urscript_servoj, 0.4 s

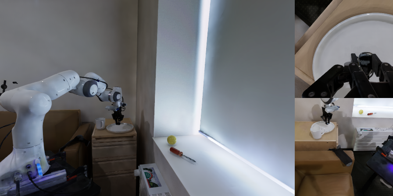R joints 13 67 9 -51 -10 118 16, 754 239 114, 1 -1 -100, -8 100 -1, 30. Camera -214 -837 553, 79 60 -13, 61 -80 2
servoj([0.2271, 1.1684, 0.1590, -0.8958, -0.1747, 2.0586, 0.2745])
rq_move(168)

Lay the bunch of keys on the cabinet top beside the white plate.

servoj([0.2166, 1.1163, 0.1669, -0.9513, -0.1675, 2.0502, 0.2724])
rq_move(255)
